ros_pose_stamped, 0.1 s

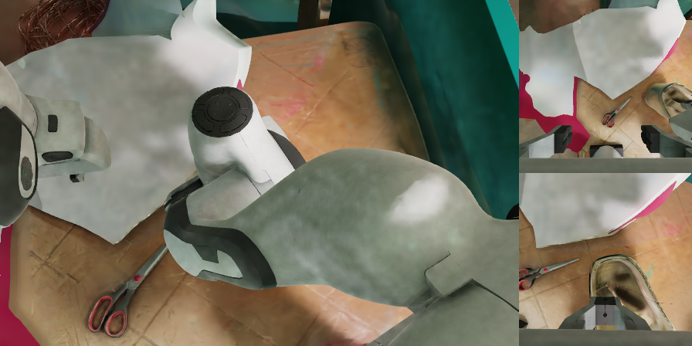R 313 -54 173, 1 -1 -100, 40 -92 1, 1. L 326 191 318, -1 1 -100, -3 -100 -1, 78. Camera -5 -40 1053, 37 -6 -93, -17 -99 0
right_pose: {position: {x: 0.3133, y: -0.0536, z: 0.1727}, orientation: {x: 0.979, y: 0.204, z: 0.003, w: 0.004}}
right_gripper: {position: 0.0006}
left_pose: {position: {x: 0.3258, y: 0.1913, z: 0.3175}, orientation: {x: -1.000, y: 0.017, z: 0.005, w: 0.004}}
left_gripper: {position: 0.0780}

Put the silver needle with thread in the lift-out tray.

right_pose: {position: {x: 0.3244, y: -0.0605, z: 0.1637}, orientation: {x: 0.993, y: 0.122, z: 0.003, w: 0.004}}
right_gripper: {position: 0.0000}
